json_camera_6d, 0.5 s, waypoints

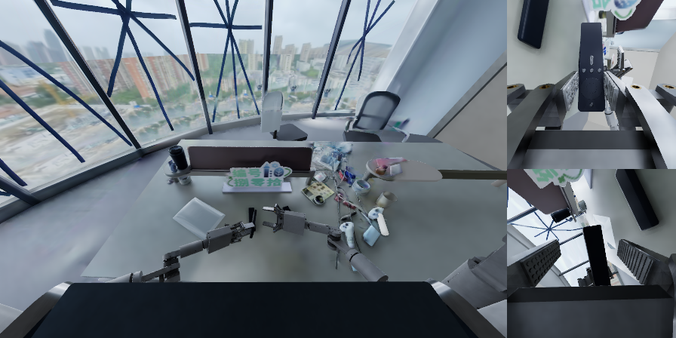R 52 239 722, -94 -10 34, 1 96 30, 77. L -18 280 668, 85 -8 52, 23 -84 -49, 35. Base. Camera 811, 0 -73 -68
{"right": {"position": [0.052, 0.239, 0.722], "rotation": [0.352, -0.278, 0.894, 0.007, 0.955, 0.295], "gripper": 0.077}, "left": {"position": [-0.018, 0.280, 0.668], "rotation": [-0.477, -0.537, 0.696, 0.226, -0.840, -0.493], "gripper": 0.035}, "base": [0.000, 0.000, 0.000]}

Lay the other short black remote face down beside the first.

{"right": {"position": [0.051, 0.238, 0.726], "rotation": [0.355, -0.280, 0.892, 0.008, 0.955, 0.297], "gripper": 0.080}, "left": {"position": [-0.008, 0.272, 0.671], "rotation": [-0.545, -0.406, 0.733, 0.123, -0.904, -0.410], "gripper": 0.000}, "base": [0.000, 0.000, 0.000]}
